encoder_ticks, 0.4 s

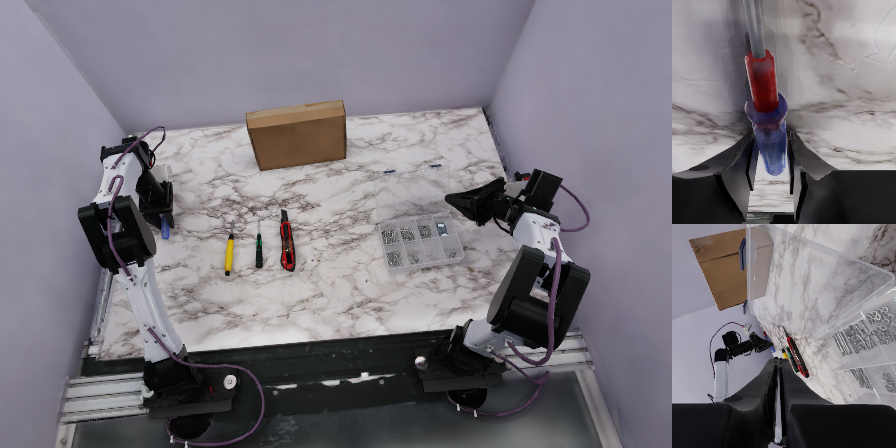R joints -31 85 49 -13 -52 49, 347 -340 159, 74 48 -47, -41 -23 -88, 0. L joints 13 145 126 -71 1 7, 436 415 13, -1 -1 -100, 10 -99 1, 22. Camera -129 -25 949, 48 -3 -88, -9 -100 -2
1693,3017,2601,1905,1452,2601,0,2196,3696,3480,1240,2062,2125,22

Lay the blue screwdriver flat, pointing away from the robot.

1693,3017,2601,1905,1452,2601,0,2199,3704,3631,1095,2062,2128,10
